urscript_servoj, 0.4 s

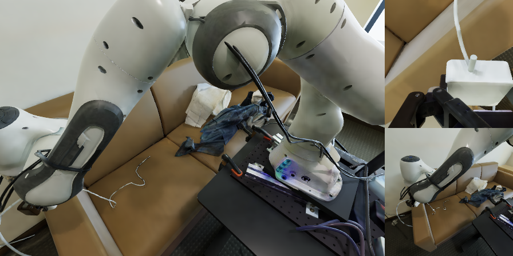R joints 54 57 0 -76 -7 150 11, 480 645 356, 20 19 -96, -73 68 -2, 73. Camera 3 495 876, 51 -51 -69, -71 -70 0
servoj([0.9420, 0.9930, -0.0026, -1.3335, -0.1252, 2.6134, 0.1898])
rq_move(48)

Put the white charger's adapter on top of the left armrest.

servoj([0.9542, 1.0089, -0.0161, -1.3102, -0.1509, 2.6108, 0.2289])
rq_move(163)
